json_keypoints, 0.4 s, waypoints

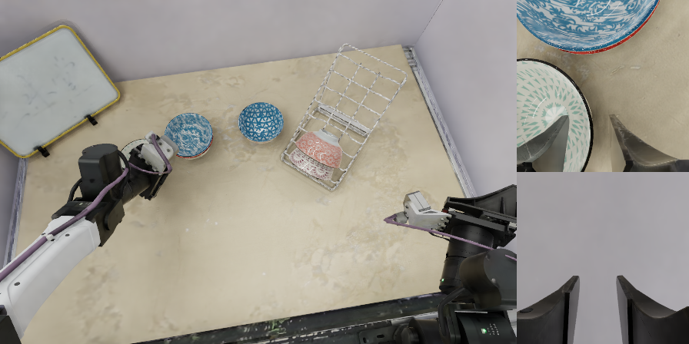R 233 -451 235, 81 -58 -10, 26 20 94, 31. L 449 189 59, 64 -41 -65, -68 -68 -25, 32. Camera 143 -16 738, 36 -4 -93, -15 -99 -1
{"right": {"points": [136.2, -381.7, 246.2, 226.8, -456.3, 210.4, 240.0, -445.9, 258.7]}, "left": {"points": [372.0, 238.2, 136.9, 431.5, 171.4, 52.7, 467.3, 207.1, 65.8]}}

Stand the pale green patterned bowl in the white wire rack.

{"right": {"points": [136.3, -381.6, 245.8, 226.6, -456.3, 209.1, 240.3, -445.7, 258.4]}, "left": {"points": [372.1, 238.4, 136.8, 442.5, 182.4, 56.7, 456.2, 196.1, 61.8]}}
